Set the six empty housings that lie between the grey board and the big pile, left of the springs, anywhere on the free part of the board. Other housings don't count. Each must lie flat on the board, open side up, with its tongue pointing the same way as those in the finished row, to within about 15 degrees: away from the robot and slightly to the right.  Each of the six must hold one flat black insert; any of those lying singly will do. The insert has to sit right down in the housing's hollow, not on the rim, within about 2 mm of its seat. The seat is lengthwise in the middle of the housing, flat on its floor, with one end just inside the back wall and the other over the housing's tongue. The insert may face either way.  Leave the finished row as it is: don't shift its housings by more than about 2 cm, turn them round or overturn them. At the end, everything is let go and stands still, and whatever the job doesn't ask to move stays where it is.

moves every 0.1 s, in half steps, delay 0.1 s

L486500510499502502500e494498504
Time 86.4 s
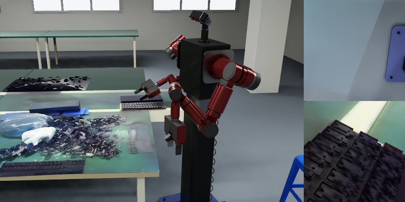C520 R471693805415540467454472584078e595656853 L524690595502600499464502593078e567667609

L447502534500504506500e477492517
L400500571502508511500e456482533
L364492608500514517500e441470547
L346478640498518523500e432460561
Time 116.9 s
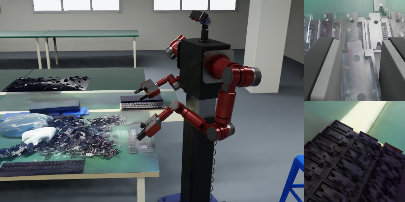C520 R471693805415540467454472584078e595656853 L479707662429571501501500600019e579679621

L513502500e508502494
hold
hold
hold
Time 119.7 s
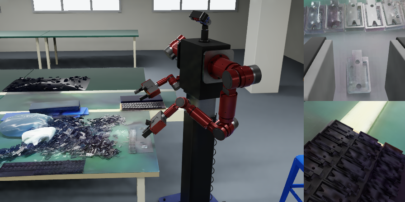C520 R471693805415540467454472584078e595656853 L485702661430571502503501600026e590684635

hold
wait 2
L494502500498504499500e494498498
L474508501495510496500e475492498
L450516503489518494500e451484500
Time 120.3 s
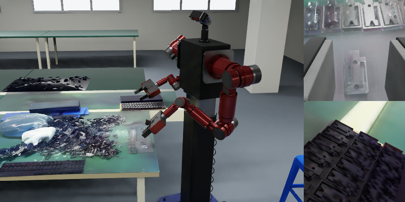C520 R471693805415540467454472584078e595656853 L484703662431572503505501600026e588683637

L431518503486524493500e434476502
L418516503486528491500e418466503
L411508506491532490500e411456504
L410498515497534490500e409446506
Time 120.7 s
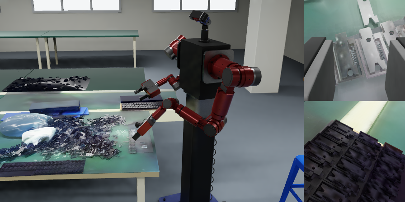C520 R471693805415540467454472584078e595656853 L470708663437577509526510596026e575677637

L415486525503534492500e413440507
L427476533508532496500e423438508
L437468539511528500500e433440510
L452466540513524500500e446446508
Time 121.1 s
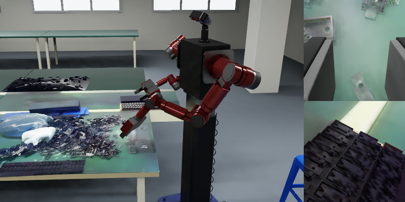C520 R471693805415540467454472584078e595656853 L454706669446580527551505586026e558666638

L466468535512518502500e461456507
L479476522508510503500e478474507
L493490508e490488503
L497496501
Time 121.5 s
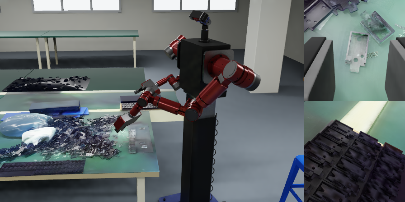C520 R471693805415540467454472584078e595656853 L448701675449577538560500580026e551658640

hold
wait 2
L494510504
L491518507
L491520507
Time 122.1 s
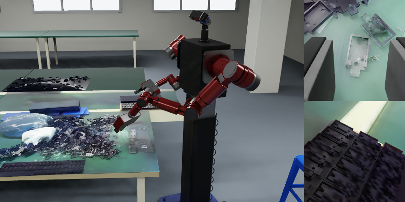C520 R471693805415540467454472584078e595656853 L447702676449577538560500580026e550657640

L488520509
L488520509
L491518507e489488490
L491518507e488486487
